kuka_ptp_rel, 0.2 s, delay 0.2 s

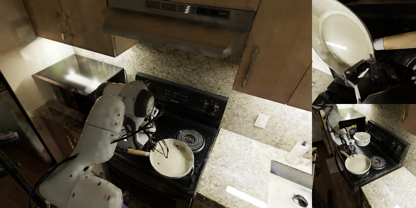R joints 18 52 1 -112 -72 159 73, 523 163 42, 23 -27 -93, -23 92 -32, 10. Camera -57 -325 1097, 60 47 -65, 62 -78 0

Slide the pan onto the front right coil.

PTP_REL {A1 -0.24, A2 1.36, A3 -1.19, A4 0.92, A5 -1.72, A6 1.02, A7 1.06}
GRIP(0.0)
